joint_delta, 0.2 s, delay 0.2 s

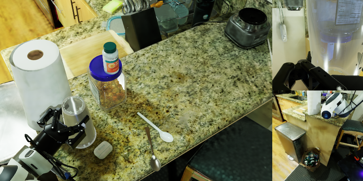R joints 7 20 29 -123 -113 92 139, 652 143 149, 80 -60 9, 60 80 -1, 79. Camera 173 2 839, 62 -5 -78, -5 -100 2

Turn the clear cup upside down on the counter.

R506520496503491484520459
